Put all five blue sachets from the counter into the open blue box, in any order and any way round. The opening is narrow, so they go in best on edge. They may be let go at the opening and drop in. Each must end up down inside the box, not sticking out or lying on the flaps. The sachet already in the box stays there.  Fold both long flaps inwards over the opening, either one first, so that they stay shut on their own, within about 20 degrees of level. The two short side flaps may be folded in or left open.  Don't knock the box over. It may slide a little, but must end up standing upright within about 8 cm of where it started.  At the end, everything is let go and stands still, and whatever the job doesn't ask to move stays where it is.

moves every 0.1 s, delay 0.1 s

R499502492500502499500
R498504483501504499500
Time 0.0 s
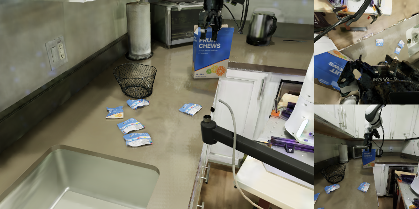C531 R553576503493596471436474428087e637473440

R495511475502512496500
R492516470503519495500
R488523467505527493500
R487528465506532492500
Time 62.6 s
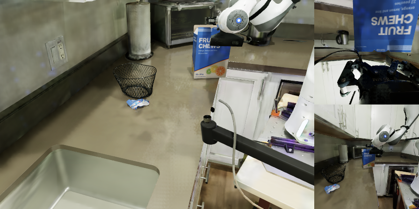C531 R573564550507522597400500507087e645473436

hold
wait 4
R500498494
R500497488
R496497475499501501500
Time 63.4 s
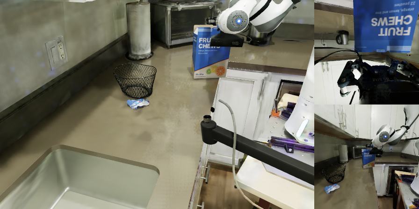C531 R573564550507522597400500507087e645473436

R493497463497502502500
R478503449493503504500
R466509440490504505500
R454516439488505506500
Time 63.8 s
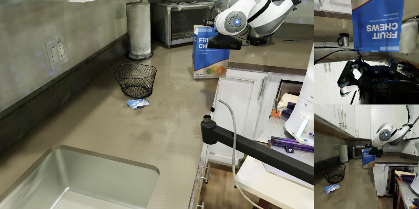C531 R567566537507527596401496509087e645473435

R446521442486505506500
R441526447485506506500
R437530451484508506500
R435533453484509506500
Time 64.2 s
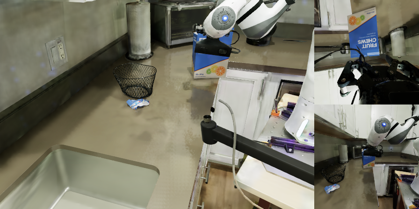C531 R552572519508541591401490514087e638473436

R432534453485510506500
R431535453485510506500
R430536452485511507500
R429536452484511507500
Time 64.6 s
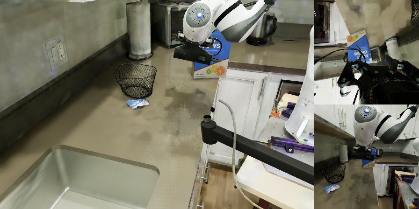C531 R534582504512555583404486523087e622474438

R429536452484512506500
R428536452484512506500
R427536451484513506500
R427537451484513505500
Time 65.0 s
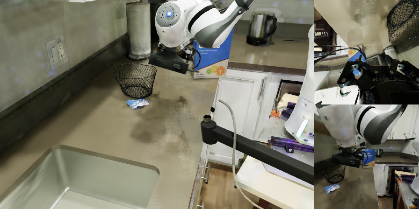C531 R516592490516567572408484535087e605480438

R427537450484513505500
R432535456485513504500
R437533461485512503500
R448527471487511503500
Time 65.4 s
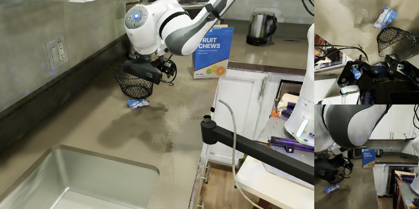C531 R499602477520577561413486547087e590488439

R456522478488509502500
R467514485491507502500
R475508489492505501500
R482503491494503501500
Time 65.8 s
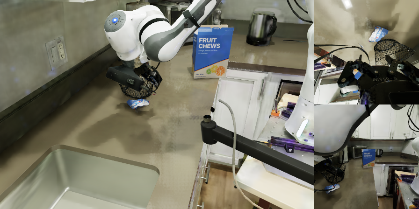C531 R491608473523581554416488553087e581495439

R487499493494502501500
R491497493495501501500
R493496494495501501500
R493496494495501501500
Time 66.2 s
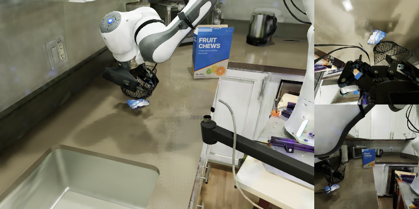C531 R488609472523582553417488555087e579497439

R494497494495501500500
R494497496496500500500
R496498499
R498500500
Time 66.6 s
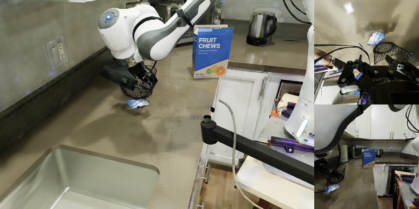C531 R487608470523583550418489556087e579497440

hold
hold
hold
hold
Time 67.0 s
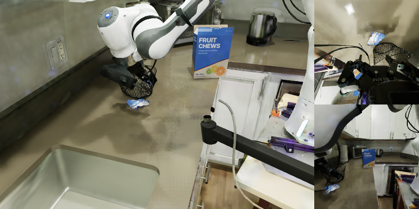C531 R487609471523584549418490556087e579498440

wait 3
R498502498500501500500
R496504495499502501500
R492511493497504501500
R489518493495505501500
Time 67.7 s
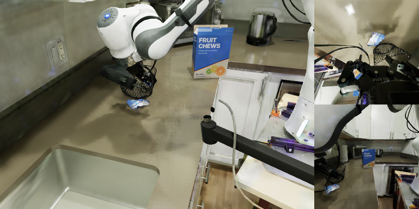C531 R486609469523585548418491556087e577499441

R485528497493508501500
R482535502492510501500
R479541507491511501500
R477544510491512501500
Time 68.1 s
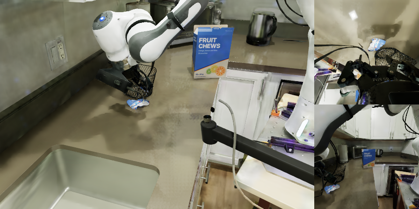C531 R483617469527588539423495564087e573505442

R479542510492510501500
R482538510493508501500
R488531508496505501500
R492524506498503501500
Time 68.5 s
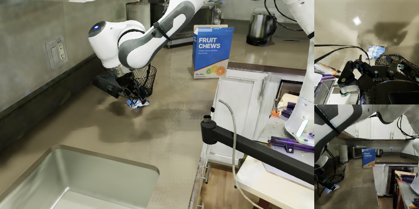C531 R480629472530591530429501571087e567513446

R494516503
R495511502
R495506501
R495504501
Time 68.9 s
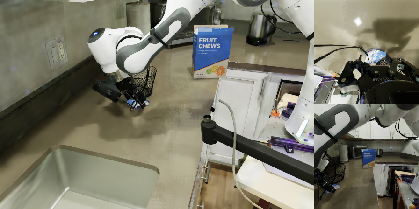C531 R480633472532590529430502572087e566517447

R495503501
R495503501
R496503502
R497502502
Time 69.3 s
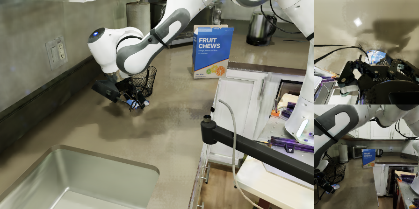C531 R479633472530591528430501571087e565517447

R499501502
hold
hold
hold
